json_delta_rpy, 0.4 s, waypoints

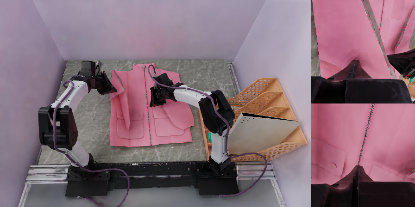R 354 5 62, 32 51 -80, 30 -86 -42, 0. L 395 199 151, 53 -42 -74, 16 -81 57, 0. Camera -183 16 968, 51 -3 -86, -2 -100 2

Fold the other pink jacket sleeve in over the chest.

{"right": {"position": {"x": -29.6, "y": 15.2, "z": 34.2}, "rotation": {"roll": 2.4, "pitch": -15.8, "yaw": 19.8}}, "left": {"position": {"x": -3.7, "y": -2.5, "z": 0.7}, "rotation": {"roll": -1.0, "pitch": 0.9, "yaw": -0.6}}}
